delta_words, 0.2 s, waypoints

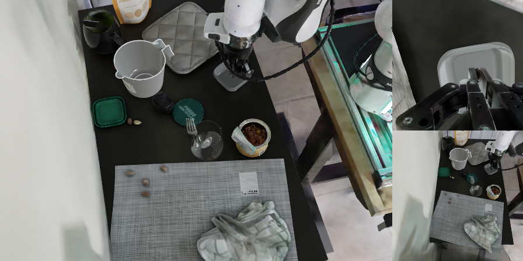R 106 1006 669, -1 100 1, 52 2 -86, 11. Camera 1039, 0 90 43, 100 0 0

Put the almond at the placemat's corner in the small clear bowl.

R right 2 down 7 near 2 tipnear 1 tipright 1 close 10
